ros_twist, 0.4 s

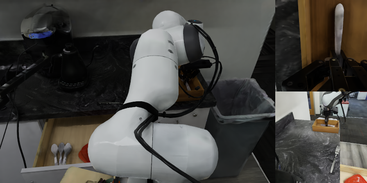R 760 -42 228, -1 -1 -100, -37 93 0, 10. Camera -283 -45 976, 75 20 -63, 26 -97 0

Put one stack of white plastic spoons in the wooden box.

twist: {linear: {x: 0.001, y: 0.002, z: 0.001}, angular: {x: 0.00, y: 0.00, z: 0.00}}
gripper: {position: 0.000}
